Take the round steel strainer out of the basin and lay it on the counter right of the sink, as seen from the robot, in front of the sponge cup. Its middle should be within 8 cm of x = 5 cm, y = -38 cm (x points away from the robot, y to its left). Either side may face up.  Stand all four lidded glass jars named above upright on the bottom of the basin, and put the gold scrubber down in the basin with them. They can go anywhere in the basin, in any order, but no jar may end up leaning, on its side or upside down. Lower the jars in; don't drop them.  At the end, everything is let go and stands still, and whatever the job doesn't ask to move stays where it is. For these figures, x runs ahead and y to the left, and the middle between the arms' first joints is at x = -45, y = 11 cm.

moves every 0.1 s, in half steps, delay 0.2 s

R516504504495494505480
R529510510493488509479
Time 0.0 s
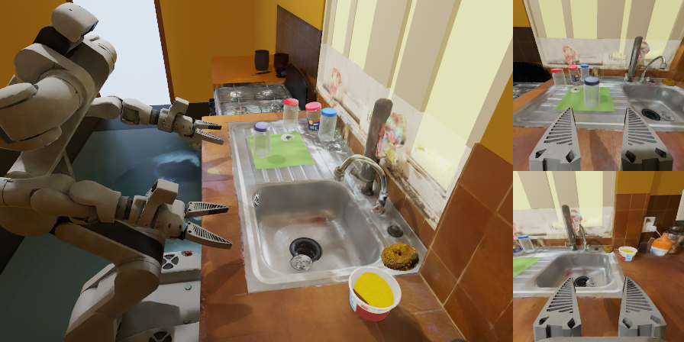C534 R483646399592537514515502401119e322595394 L466645526593535514516497401119e304592503

R554512519486478514492
R570514522480470518500
R582510526472462517500e693670384
R583508526470460515500e727632366
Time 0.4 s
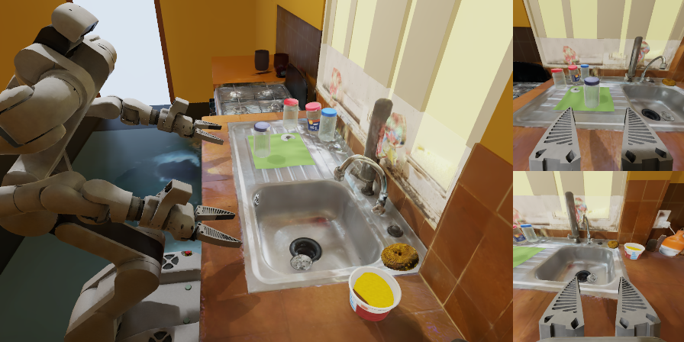C534 R488650400586547521525496403097e333609386 L466645526593535514516497401119e304592503

R580506522466460512500
R575508515465460510500
R567510512465460506500
R561514509467460506500
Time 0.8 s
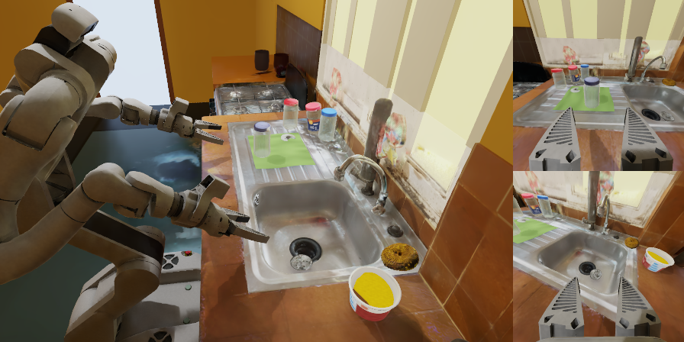C534 R502655405572562531552482416098e371631362 L466645526593535514516497401119e304592503

R553518508467460506500
R555514509467458504500
R551518508467458504500e613398429
R554516502468458502500e609396445
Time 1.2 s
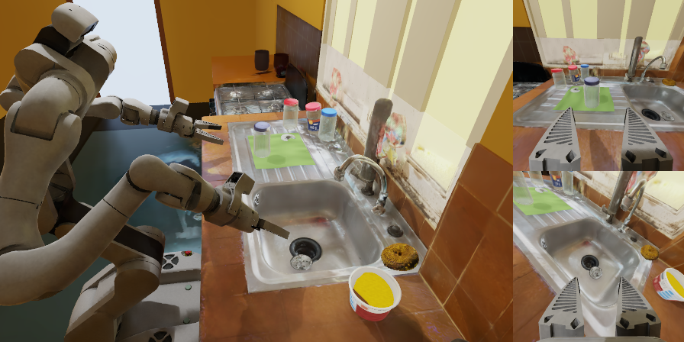C534 R512660409558574535575470441098e400622343 L466645526593535514516497401119e304592503

R559514499468458502500
R563510499470458500500
R572502501474458499500
R573504509476458501500
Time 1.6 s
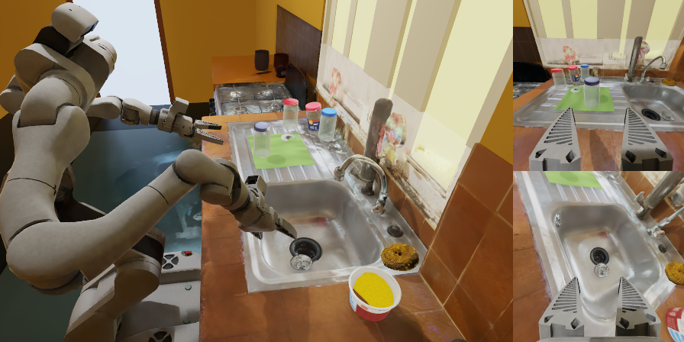C534 R517670412540585534591467475098e420605334 L466645526593535514516497401119e304592503

R568514518477458503500
R561524525477458505500
R553536526479460510500
R547542528480462512500
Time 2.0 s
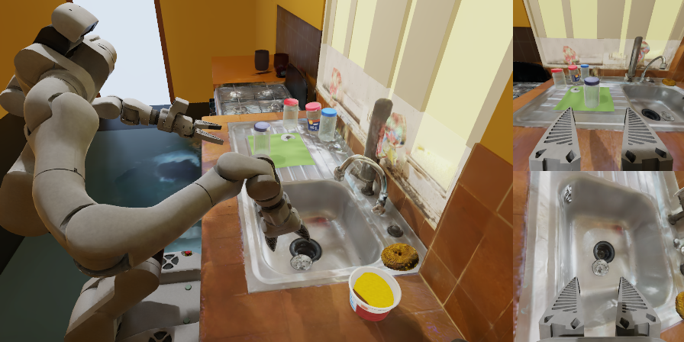C534 R527678412526593526595471510098e437603341 L466645526593535514516497401119e304592503

R536532522485472508500
R526520521489482505500e550478538
R515510512494490501500e529476513
R522486505
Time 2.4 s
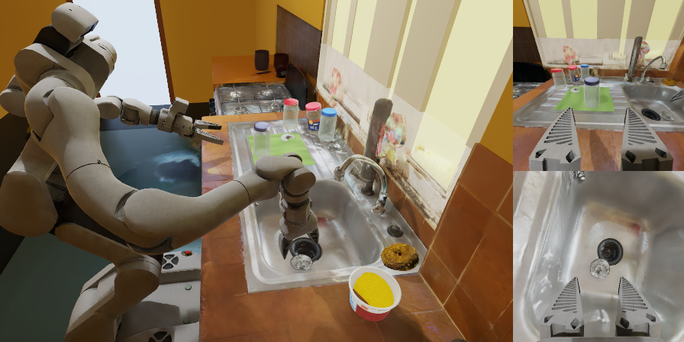C534 R533688415512598517592482535098e450605354 L466645526593535514516497401119e304592503

R510490503
hold
hold
hold
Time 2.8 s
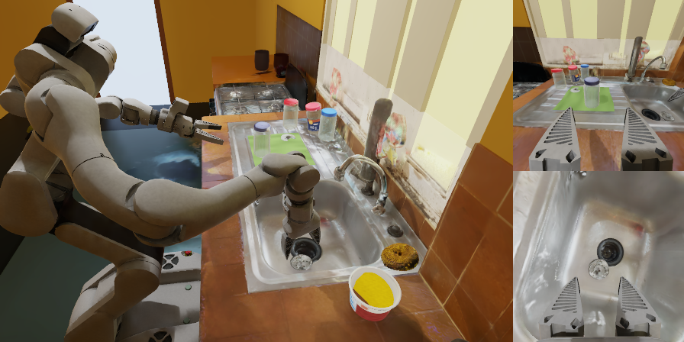C534 R535688416512598516591482538098e453602356 L466645526593535514516497401119e304592503

hold
R501522506
R503540512
R502568516
R504586521e505518529
R500586520e507516529
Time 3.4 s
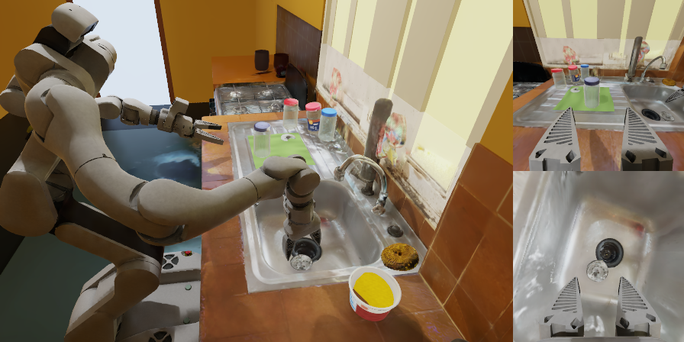C534 R537692418513598516591482538098e454604358 L466645526593535514516497401119e304592503

R510564519
R509544513
R501534510
R498520504
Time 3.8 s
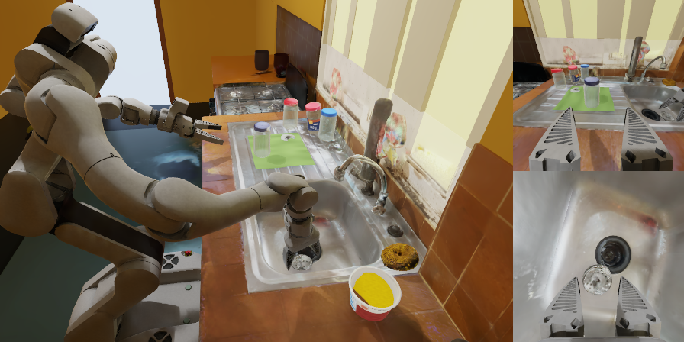C534 R538707421513598516591482538098e455607363 L466645526593535514516497401119e304592503

R496510502
R496504498
R496504498
R496504498
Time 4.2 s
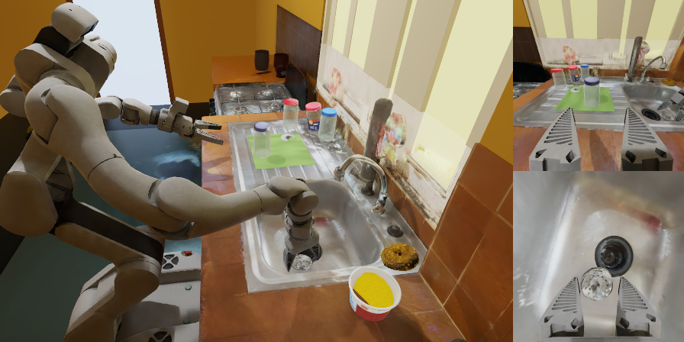C534 R538710422513598516591482538098e455609366 L466645526593535514516497401119e304592503

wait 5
R500506500
R498510498
R498508498
R498504500
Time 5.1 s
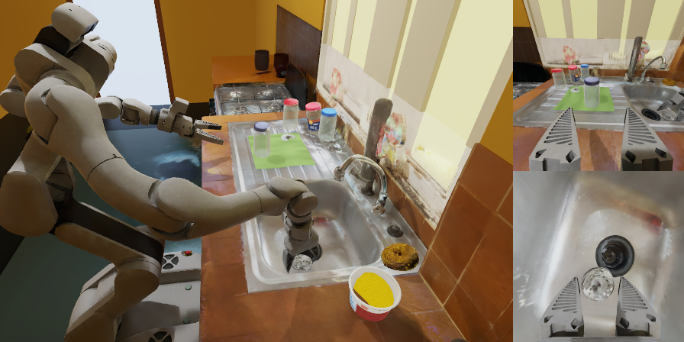C534 R538711422513598516591482538098e455609366 L466645526593535514516497401119e304592503

R498504500
R498504498
R498504498
R498504500
R498504500
R498504498
R498504498502502500460
R498504500502502500460
R498500500502502500460
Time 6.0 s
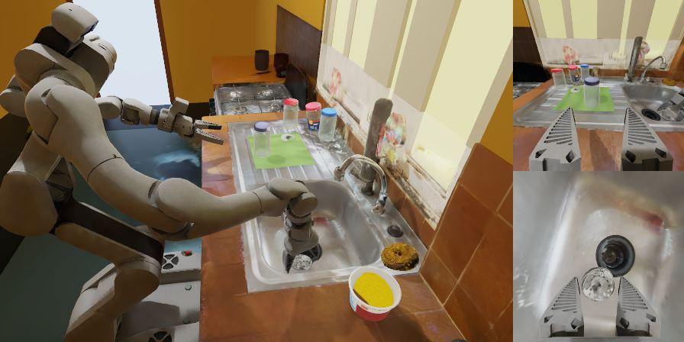C534 R538711422513598516591482538089e455609366 L466645526593535514516497401119e304592503

R498498498500502502460
R500500500500500500500
R500500500
R500500500500500500514
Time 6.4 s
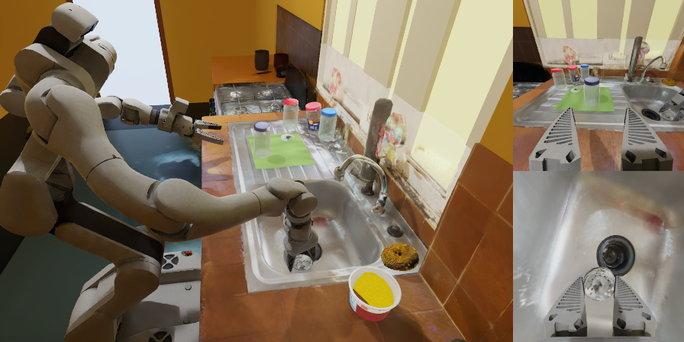C534 R537711422513598517591482538076e454609365 L466645526593535514516497401119e304592503

hold
R500500500500500500496
R500500500500500500490
hold
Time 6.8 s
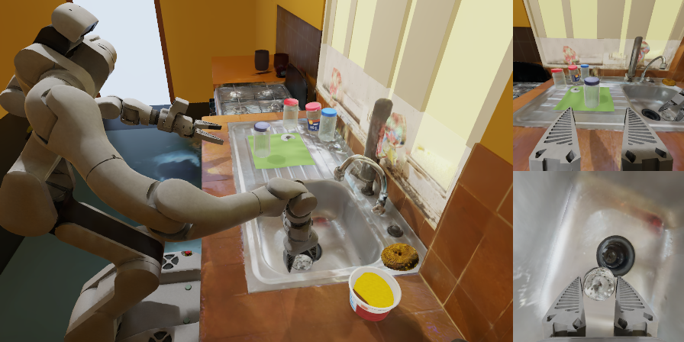C534 R537711422513598517590482538082e454609365 L466645526593535514516497401119e304592503

hold
hold
R500500500500500500460
R500498500500500500460
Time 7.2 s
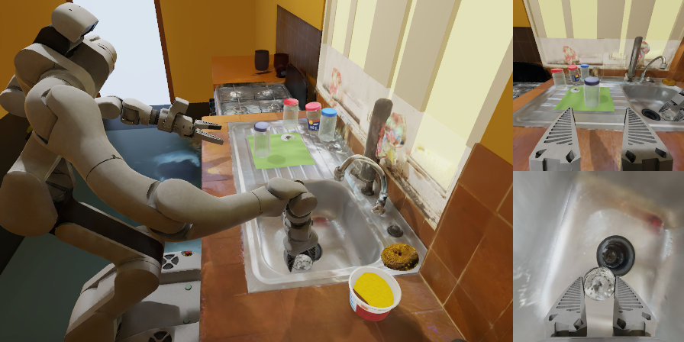C534 R537711422513598517590482538076e454609365 L466645526593535514516497401119e304592503

R498478496500500500460
R499458492500500500460
R504448486500502500460
R507444489
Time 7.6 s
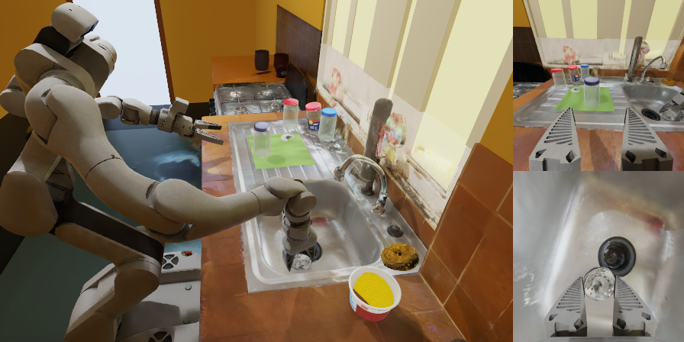C534 R536709421512598516590482539075e454608364 L466645526593535514516497401119e304592503

R507464495e506476483
R508482499e507482491
R508490497
R508492499
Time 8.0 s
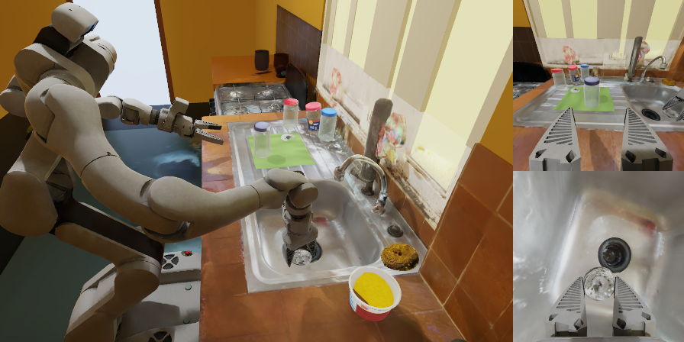C534 R536702420512598516590483539075e455605360 L466645526593535514516497401119e304592503

R504496500
R504496502
hold
hold
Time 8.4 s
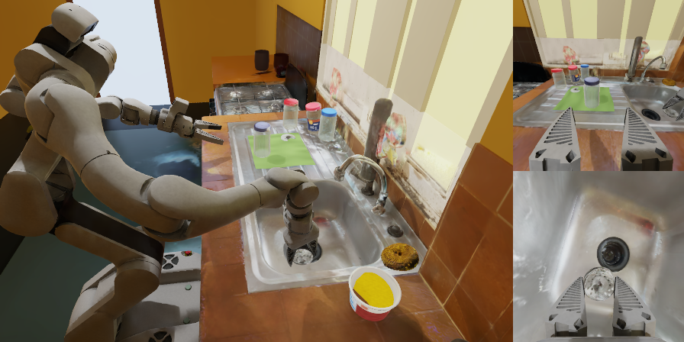C534 R537702419512598516590482539075e455604360 L466645526593535514516497401119e304592503

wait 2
R498476496500502500490
R497454492502506500490
R498414480504512500490
R500386468504516502490
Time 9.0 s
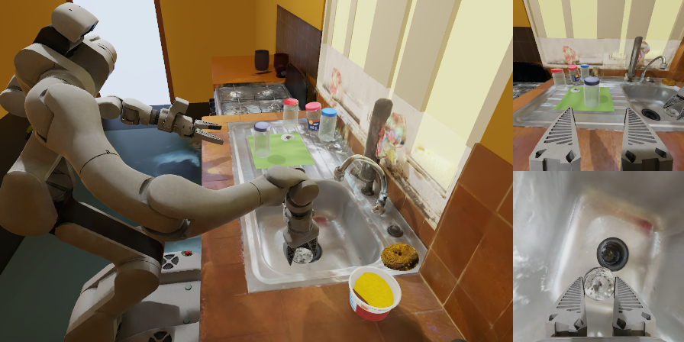C534 R536699419512598517591482538075e455602358 L466645526593535514516497401119e304592503

R502372450506524503490
R501372438508532503490e487432442
R502390414510542503490e475434437
R509400394512548503490
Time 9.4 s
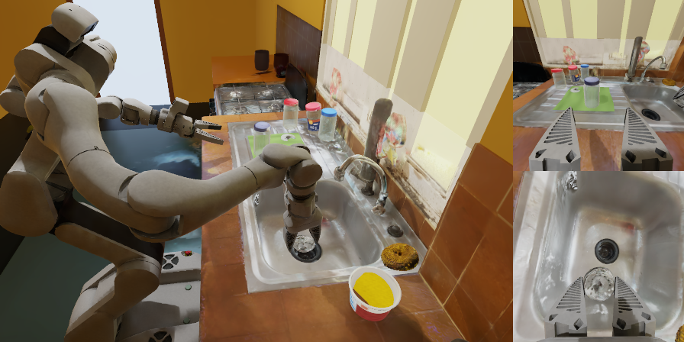C534 R535677413512597519596484524075e453594350 L466645526593535514516497401119e304592503

R508426378513550506490
R501450369515550508490
R499472359517546508490
R494486350515544508490
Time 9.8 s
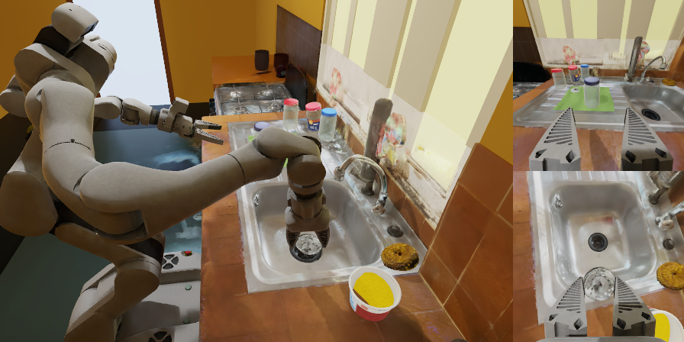C534 R535660393514596525599488490075e447584339 L466645526593535514516497401119e304592503

R488498349515534506490
R483502353516526504490
R480518367514518502490
R477528387512514501490
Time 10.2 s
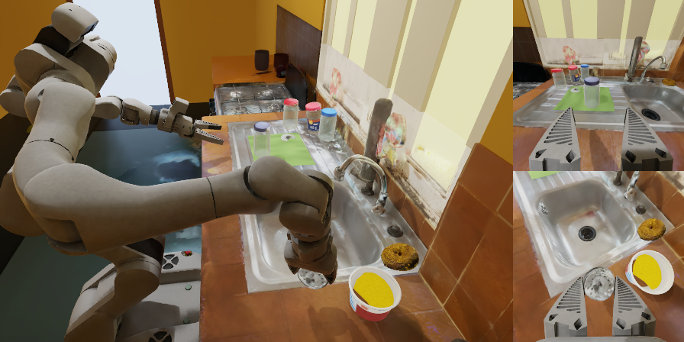C534 R533657366517593533593496463075e436580331 L466645526593535514516497401119e304592503

R480546427508508501490
R487554460
R492546485
R496534498
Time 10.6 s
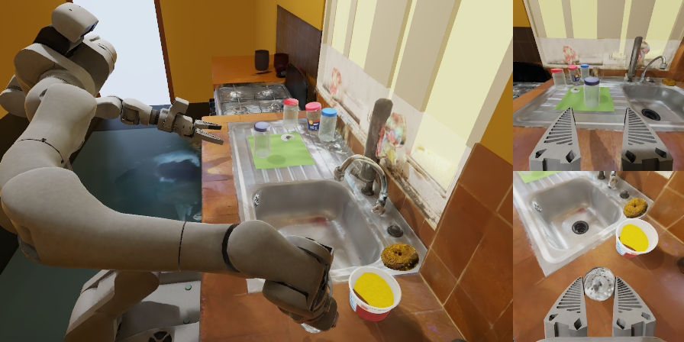C534 R530663346520590538589499454075e430580328 L466645526593535514516497401119e304592503

R498520504
R498510502
R498504502
R496502502
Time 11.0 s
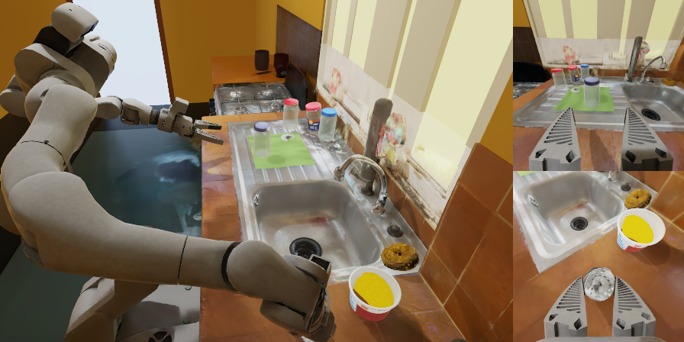C534 R530668345520590538589500454075e430582328 L466645526593535514516497401119e304592503

R496502502
R496502502
hold
hold
hold
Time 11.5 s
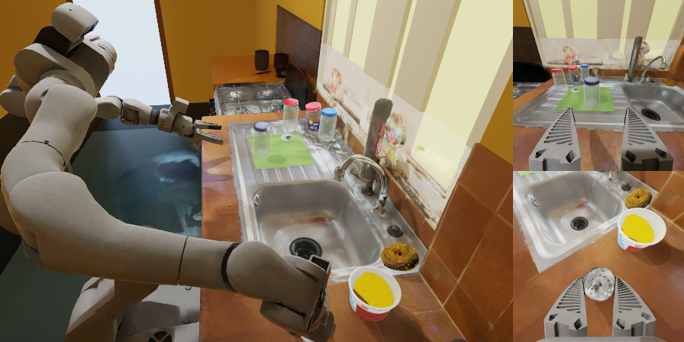C534 R530668345520590538589500454075e430582328 L466645526593535514516497401119e304592503

hold
R500500500502500500537
R500500500502500500537
R502478496500502500532
R503456494500502500507
R532428506504512498500
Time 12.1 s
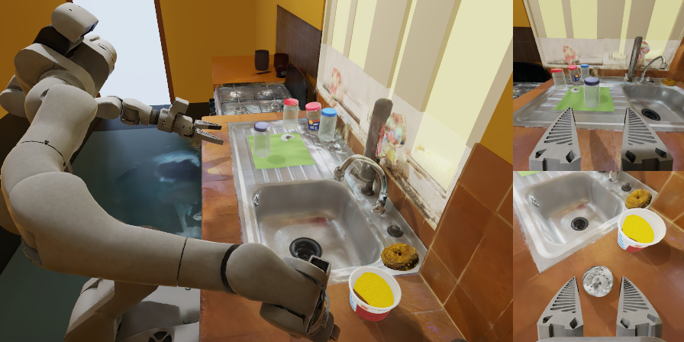C534 R529668345520590539589500454106e430582328 L466645526593535514516497401119e304592503

R560414519507522495500
R587420549509530491500
R603432567511538491500
R603444583511544489500
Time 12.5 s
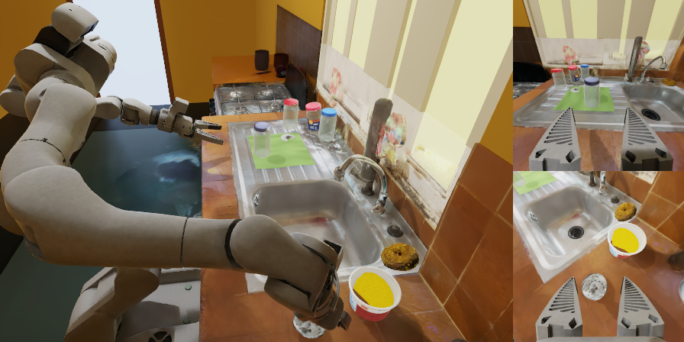C534 R536656348525589539584501445110e432580329 L466645526593535514516497401119e304592503

R602452591512546487500
R588470591509546491500e548534538
R580484592507548491500e556554553
R559524596506548497500
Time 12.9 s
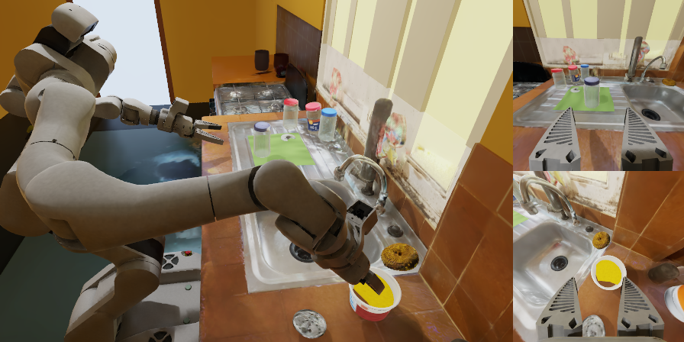C534 R559643364546582534561499421110e440581334 L466645526593535514516497401119e304592503

R563528596507552495500
R567534595505558495500e559590610
R567548597505564495500e555594627
R564556588504570497500e550590639
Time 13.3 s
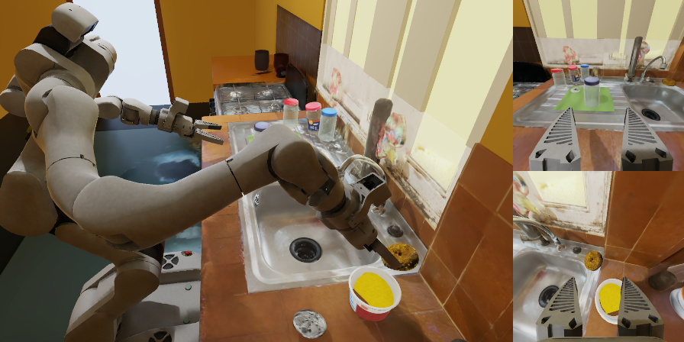C534 R573641378560577522536499407110e450591345 L466645526593535514516497401119e304592503

R562562588504574497500e544586652
R546562574506564499500e534570637
R527556564506550501500e523550613
R509534545506524503500e511524562
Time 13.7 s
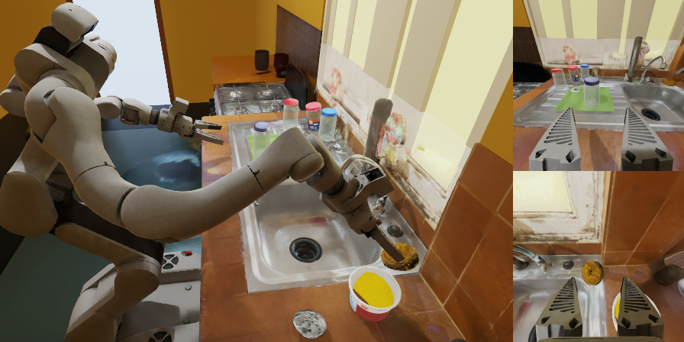C534 R585647388567574501504498400110e457602361 L466645526593535514516497401119e304592503

R502512520504506500500
hold
hold
hold
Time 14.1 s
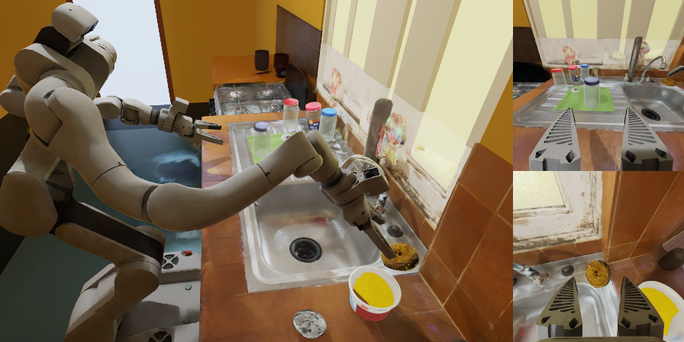C534 R587653395567574492488500401110e459607373 L466645526593535514516497401119e304592503

hold
R513516495
R525534495
R541552497
R553558496
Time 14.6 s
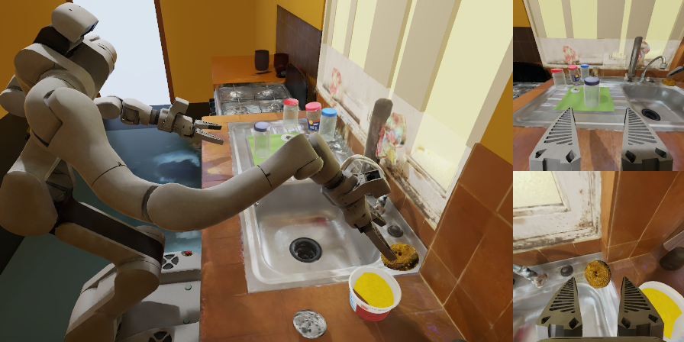C534 R588656394566574492488501401110e460607374 L466645526593535514516497401119e304592503

R553552496
R549542498
R536526498
R526514501
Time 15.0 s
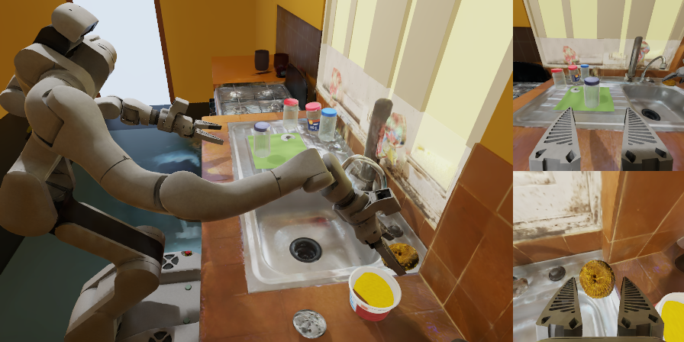C534 R597669393566575492488500401110e463605379 L466645526593535514516497401119e304592503

R516502502
R506496503
R504496500
R502496502
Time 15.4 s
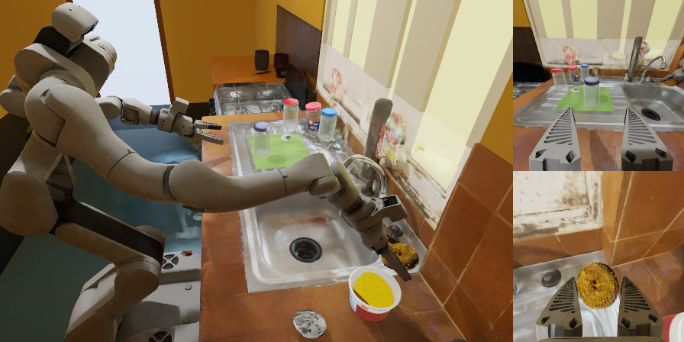C534 R601672393566574492487501401110e465603384 L466645526593535514516497401119e304592503

R502498500
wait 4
R500498500500500500460
R500498500500500500460
R500498500500500500460
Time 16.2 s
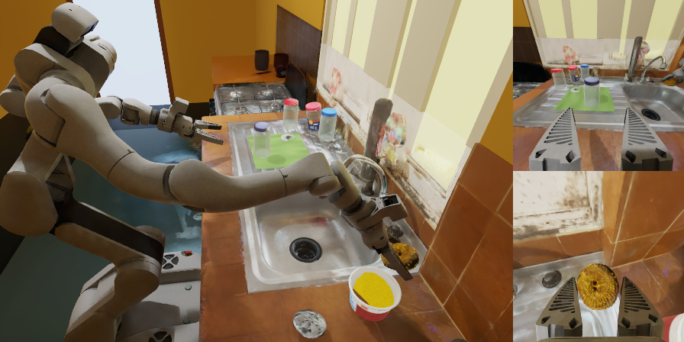C534 R601672393567574492487501401100e465603384 L466645526593535514516497401119e304592503

R500498500500500500460
R492478501500500500460
R484458502
R480456502
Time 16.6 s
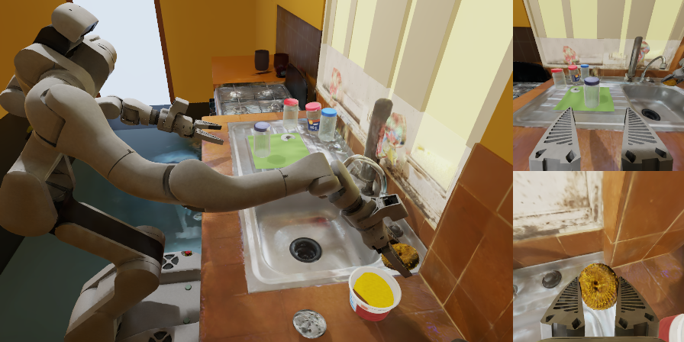C534 R601670393567574492487501401091e465603383 L466645526593535514516497401119e304592503

R478462499
R484482498
R492498497
R494506499
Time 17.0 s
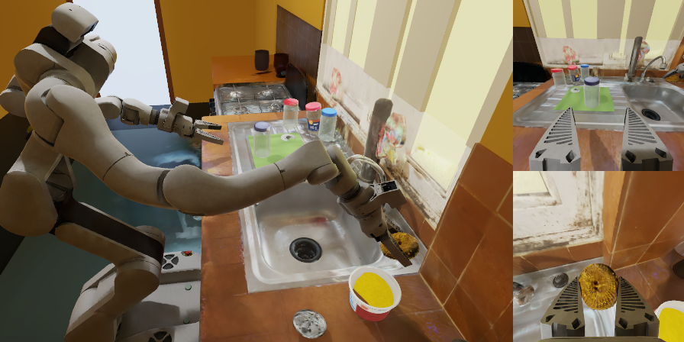C534 R599661394567574492487501401091e464603380 L466645526593535514516497401119e304592503

R496504500
R496504500
R496504500
R498504500
hold
